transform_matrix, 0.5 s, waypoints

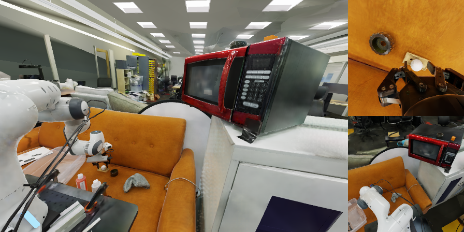R 567 248 27, 6 3 -100, -43 90 0, 62. Camera -120 -463 817, 92 18 -34, 22 -97 7
matrix: -0.902 -0.427 0.064 0.567 -0.426 0.904 0.034 0.248 -0.072 0.003 -0.997 0.027; gripper: 0.062

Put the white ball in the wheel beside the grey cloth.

matrix: -0.900 -0.428 0.080 0.573 -0.426 0.904 0.038 0.250 -0.088 0.000 -0.996 0.020; gripper: 0.036
